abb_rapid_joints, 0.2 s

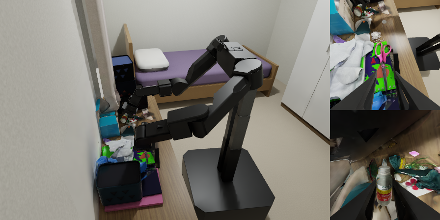R joints -50 -7 -2 -36 -110 -53 -37, 639 -152 31, 44 -23 -87, -85 20 -48, 34. L joints 73 -38 -92 47 17 -72 25, 507 251 123, -6 -66 -75, -100 7 2, 40. Camera 496 1074 904, -9 -82 -56, -99 11 0
T_ROB_R: MoveAbsJ [-49.9,-7.2,-1.7,-36.2,-110.1,-53.4,-37.0], vmax, fine, tool0;
T_ROB_R: g_MoveTo 34.0;
T_ROB_L: MoveAbsJ [73.0,-37.9,-92.4,46.6,16.9,-71.8,24.9], vmax, fine, tool0;
T_ROB_L: g_MoveTo 39.7;

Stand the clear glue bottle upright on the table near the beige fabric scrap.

T_ROB_R: MoveAbsJ [-48.8,-7.6,-2.6,-41.2,-110.7,-55.8,-38.6], vmax, fine, tool0;
T_ROB_R: g_MoveTo 24.2;
T_ROB_L: g_MoveTo 40.9;
